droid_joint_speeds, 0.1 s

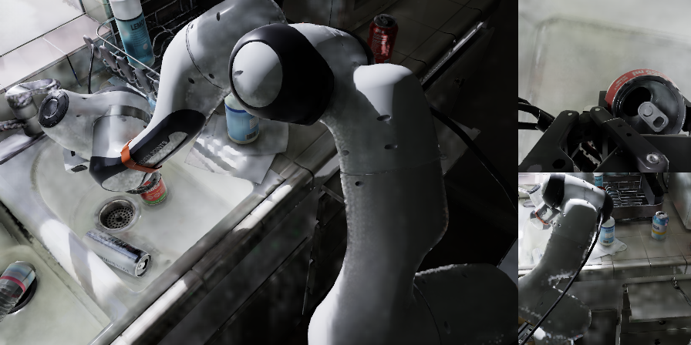R joints 2 45 41 -102 -65 122 -58, 561 343 -110, 27 -27 -93, -71 -71 0, 62. Camera -151 209 711, 62 -12 -78, -22 -97 -3

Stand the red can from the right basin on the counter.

[-0.12, -0.33, 0.17, -0.09, 0.29, -0.14, -0.19, 0.29]
